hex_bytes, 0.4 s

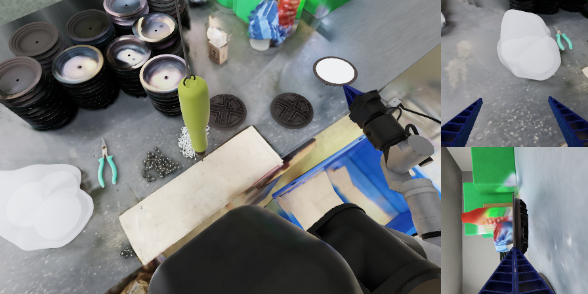R 417 672 523, -22 13 97, 3 99 -13, 3. L -489 590 -84, -21 57 79, 97 0 25, 103. Camera 746, 0 91 41, 100 0 0

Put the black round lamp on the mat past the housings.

800917823800800800FFF800800800800800800000
